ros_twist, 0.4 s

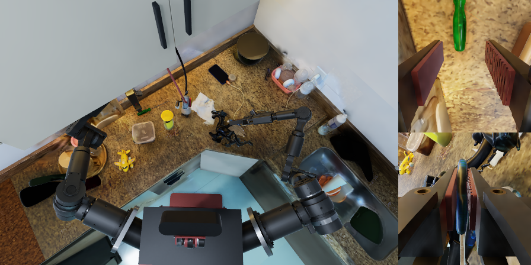R 476 -198 126, 4 87 -50, 56 -43 -70, 9. L 565 341 111, 0 0 -100, -87 -50 0, 43. Camera -2 -18 1294, 33 0 -94, 2 -100 0

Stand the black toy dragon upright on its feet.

right_twist: {linear: {x: -0.007, y: -0.001, z: 0.021}, angular: {x: -0.01, y: -0.27, z: 0.11}}
right_gripper: {position: 0.000}
left_twist: {linear: {x: 0.000, y: 0.000, z: 0.000}, angular: {x: 0.00, y: 0.00, z: 0.00}}
left_gripper: {position: 0.044}
